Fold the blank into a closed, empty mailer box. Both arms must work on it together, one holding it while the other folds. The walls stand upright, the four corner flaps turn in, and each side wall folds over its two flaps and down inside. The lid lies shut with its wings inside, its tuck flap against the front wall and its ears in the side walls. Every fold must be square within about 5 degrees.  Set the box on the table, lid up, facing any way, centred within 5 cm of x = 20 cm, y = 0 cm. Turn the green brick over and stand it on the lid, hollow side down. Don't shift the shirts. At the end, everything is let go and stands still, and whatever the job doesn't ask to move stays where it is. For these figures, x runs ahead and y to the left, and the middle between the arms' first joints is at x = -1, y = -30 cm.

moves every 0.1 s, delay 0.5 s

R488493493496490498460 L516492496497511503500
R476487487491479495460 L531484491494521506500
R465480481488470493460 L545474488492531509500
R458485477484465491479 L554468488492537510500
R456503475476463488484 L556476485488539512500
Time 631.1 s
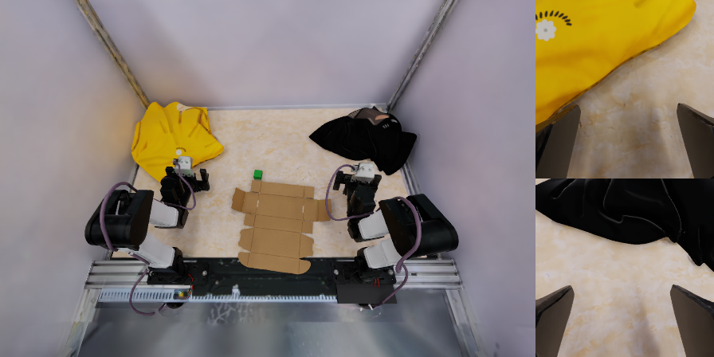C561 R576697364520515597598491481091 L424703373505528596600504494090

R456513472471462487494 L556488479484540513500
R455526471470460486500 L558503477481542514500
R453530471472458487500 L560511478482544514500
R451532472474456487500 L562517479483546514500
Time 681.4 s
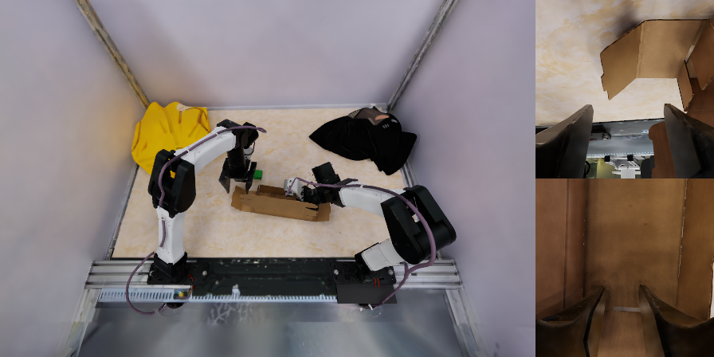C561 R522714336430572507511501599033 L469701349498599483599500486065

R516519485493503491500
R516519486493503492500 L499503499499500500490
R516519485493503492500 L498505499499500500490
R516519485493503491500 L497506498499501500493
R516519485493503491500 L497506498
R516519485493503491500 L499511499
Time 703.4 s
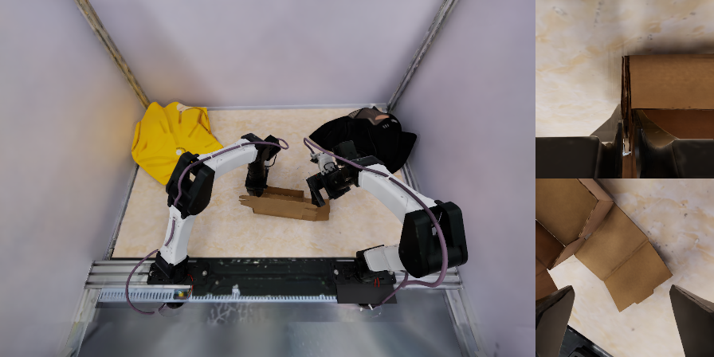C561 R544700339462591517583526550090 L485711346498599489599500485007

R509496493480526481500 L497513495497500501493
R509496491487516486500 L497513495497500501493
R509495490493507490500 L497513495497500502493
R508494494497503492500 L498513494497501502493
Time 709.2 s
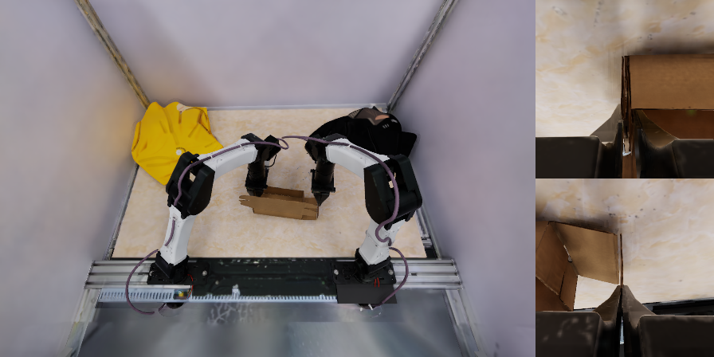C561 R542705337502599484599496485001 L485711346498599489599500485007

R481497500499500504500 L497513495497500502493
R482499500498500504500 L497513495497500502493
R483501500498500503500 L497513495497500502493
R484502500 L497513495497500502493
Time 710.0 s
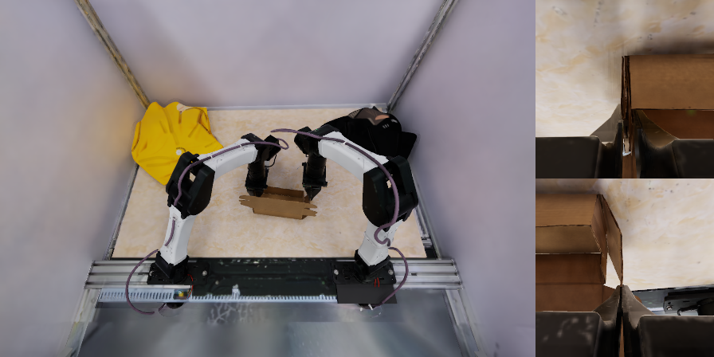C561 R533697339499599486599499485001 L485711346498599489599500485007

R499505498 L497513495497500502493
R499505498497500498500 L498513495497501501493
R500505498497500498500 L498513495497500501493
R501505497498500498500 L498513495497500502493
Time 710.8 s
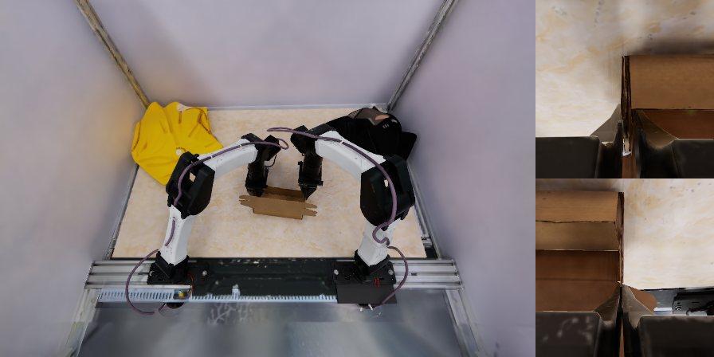C561 R529696339496599487599502485001 L485711346498599489599500485007

R504505497498500497518 L498513495497500502493
R504504497498500497515 L498513495497500502493
R504500499 L497513495497500502493
R503496500 L497513495497500502493
R502496501 L497513495497500502493
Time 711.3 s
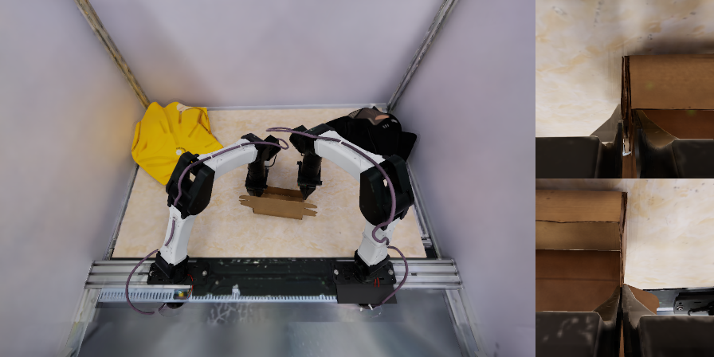C561 R529696339495599487599502485001 L485711346498599489599500485007

R502496501 L498513495497500502493
R502486503 L497513495497500502493
R503475505 L497513495497500501493
R502466508503500501500 L497513495497500501493
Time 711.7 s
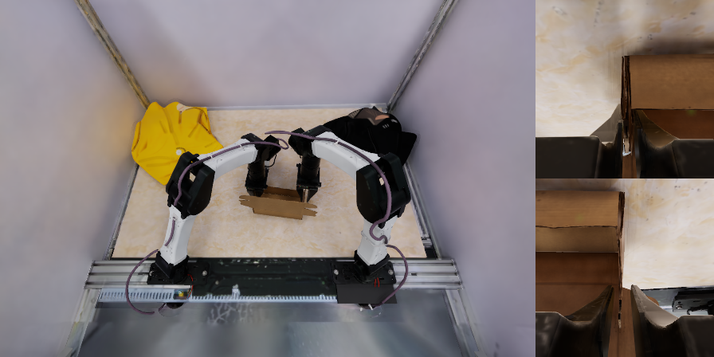C561 R529698338497599483599500485018 L485711346498599489599500485007

R501460510505500501500 L498513495497501502493
R506467507504500501514 L498513495497501502493
R510474503504499500514 L498513495497501502493
R517483501503500500511 L497513495497500502493
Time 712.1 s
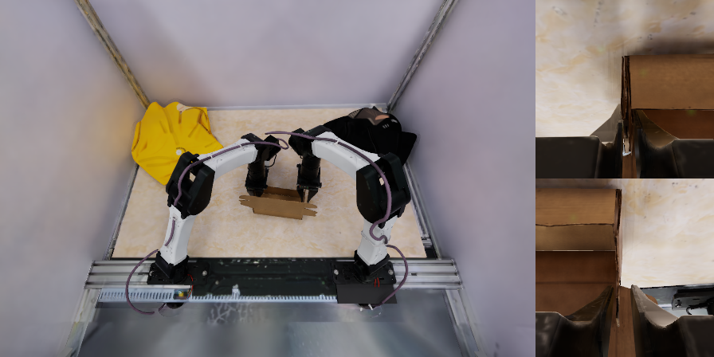C561 R529698338498598482599499485018 L485711346498599489599500485007

R522489501503500501500 L497513495497500502493
R526494502503500501500 L497513495497500502493
R528498500503499501500 L497513495497500502493
R519507500503498501500 L497513495497500502493
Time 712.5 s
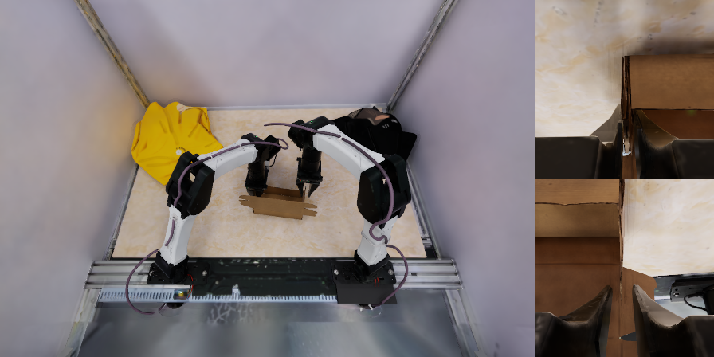C561 R529690339498599484599499485026 L485711346498599489599500485007

R510515502503497502500 L497513495497500502493
R503522504504497502500 L497513495497500502493
R500525507505498502500 L497513495497500502493
R495520509506498503500 L498513495497500502493
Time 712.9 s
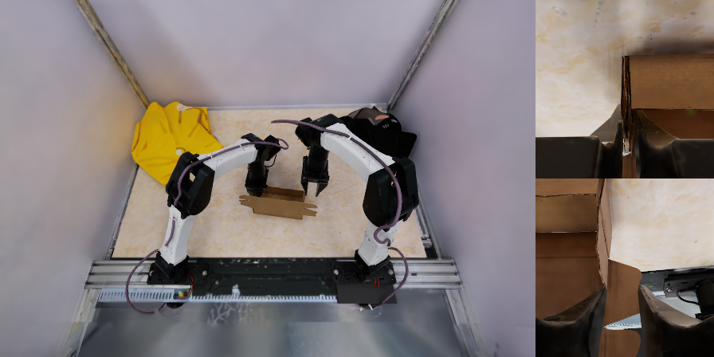C561 R534687338499599484599499483032 L485711346498599489599500485007

R490513512506499503500 L498513495497501502493
R484507513506499503500 L497513495497500502493
R479505512505499502500 L497513495497500502493
R474504511503499502500 L497513495497500502493
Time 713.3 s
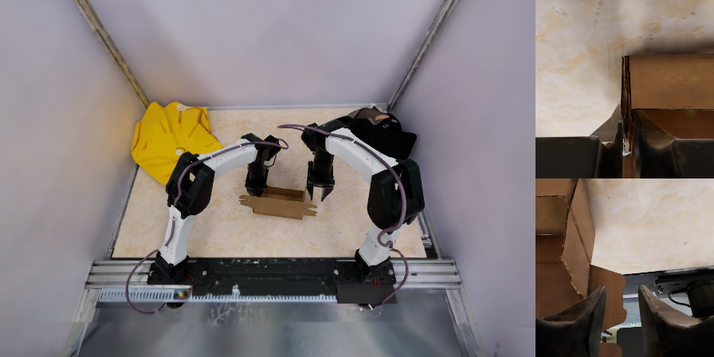C561 R538692335500598482599497484032 L485711346498599489599500485007

R472504513503500502500 L497513495497500502493
R475507514503501502500 L497513495497500502493
R479510511503501502500 L497513495497500502493
R483514509503501502500 L498513495497500502493
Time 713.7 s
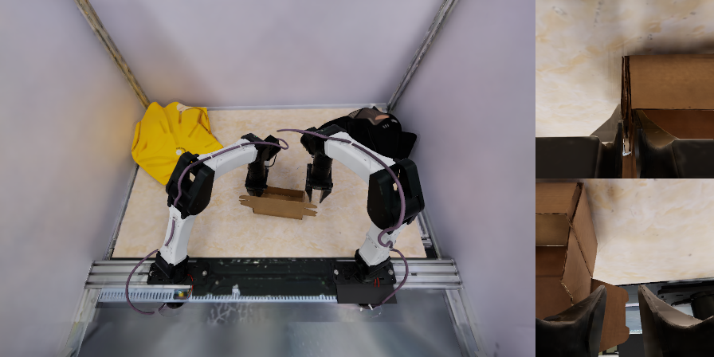C561 R537695336499599484599498485032 L485711346498599489599500485007

R486517509503501502500 L497513495497500502493
R489519508503501503500 L497513495497500502493
R491522505502501502500 L497513495497500502493
R493524503 L498513495497500502493
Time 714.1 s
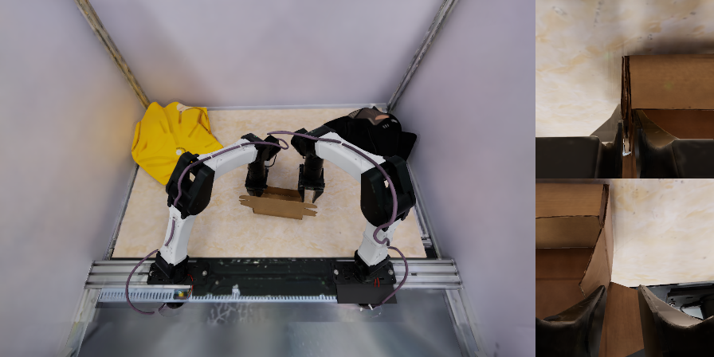C561 R531697337500599484599498486032 L485711346498599489599500485007

R493525503 L498513495497500502493
R494525504 L497513495497500502493
R495524504 L497513495497500502493
R495519504 L497513495497500502493
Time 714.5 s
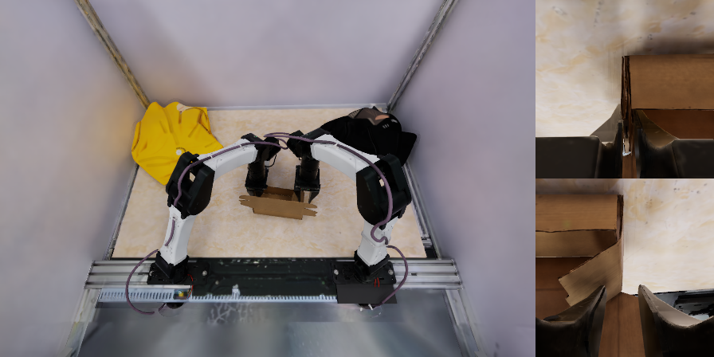C561 R529700338499599486599498485032 L485711346498599489599500485007

R495517504502499502500 L497513495497500502493
R495516504 L497513495497500502493
R495516504 L497513495497500502493
R495515503 L498513495497501502493
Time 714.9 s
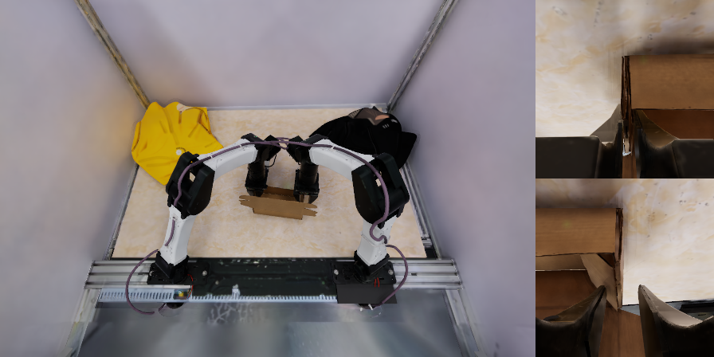C561 R529706337500599485599498485032 L485711346498599489599500485007

R495511504 L498513495497501502493
R495508504 L497513495497500502493
R497506503501499502482 L497513495497500502493
R498506502501499502482 L497513495497500502493
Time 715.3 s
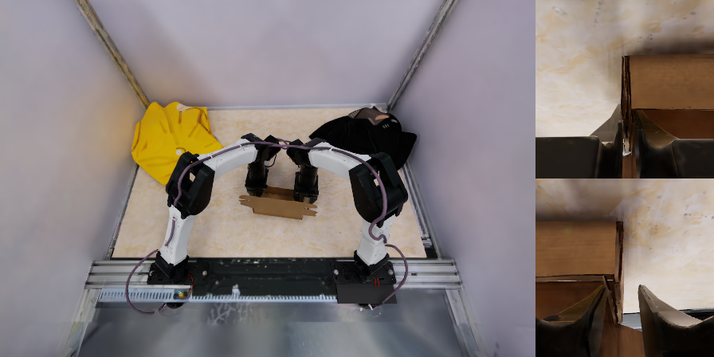C561 R529710337499599486599499485032 L485711346498599489599500485007

R499506502500499501487 L498513495497501502493
R502505501 L497513495497500502493
R501504501500499501486 L497513495497500502493
R501504501500499501486 L497513495497500502493
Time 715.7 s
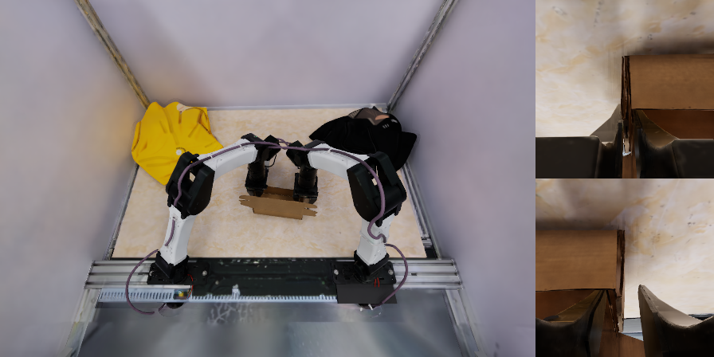C561 R528712337499599486599499485030 L485711346498599489599500485007

R502504501500499500492 L497513495497500502493
R501504501500499501493 L497513495497500502493
R501504501500499501494 L497513495497500502493
R500504501500500501494 L497513495497500502493
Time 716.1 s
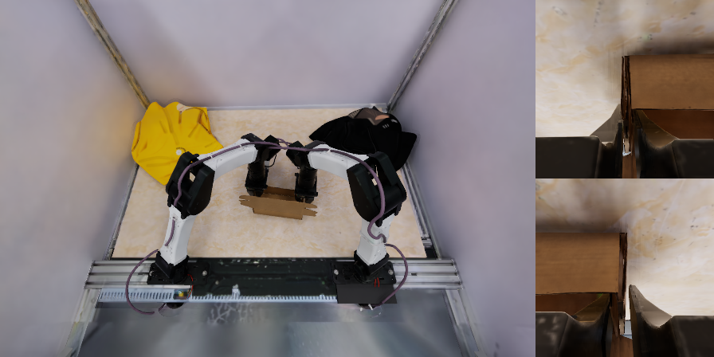C561 R528712337498599487599500485012 L485711346498599489599500485007

R500504501500500501494 L497513495497500502493
R500506501 L497513495497500502493
R500509500 L497513495497501502493
R500509500 L497513495497501502493
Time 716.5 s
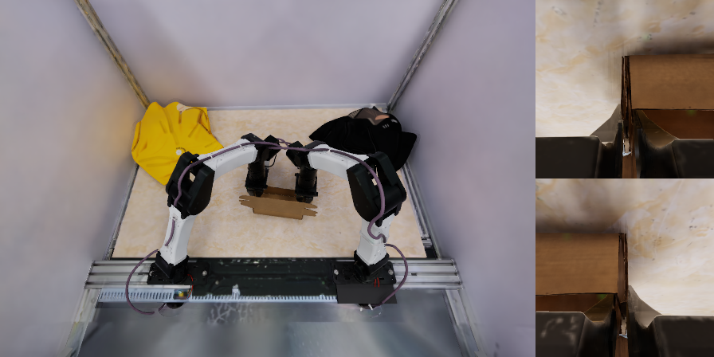C561 R528712337499599487599499485008 L485711346498599489599500485007

R500509500 L497513495497500502493
R501509500 L497513495497500502493
R501508500 L497513495497500502493
R501508500 L497513495497501502493
R501508500 L497513495497501502493
R500508500 L497513495497500502493
R500508500 L497513495497500502493
R500509500 L497513495497500502515
R500509500 L497513495497501502515
R500508500 L497512495497501502514
R501508500 L499506498
R501508500
R500508500 L502499501
R500508500 L502499501
R500508500 L501489502
R500508501 L501479504
